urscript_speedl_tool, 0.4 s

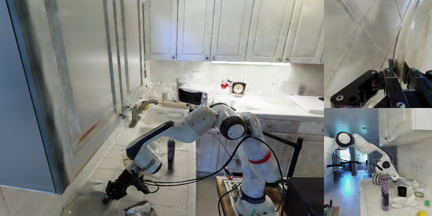R -264 757 722, -66 58 -48, -47 -82 -33, 9. Camera 820, 0 37 93, 100 0 0

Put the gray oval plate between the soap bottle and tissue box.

speedl(in_tool([-0.001, 0.000, 0.000, 0.00, 0.00, 0.00]), a=5)
rq_move(255)
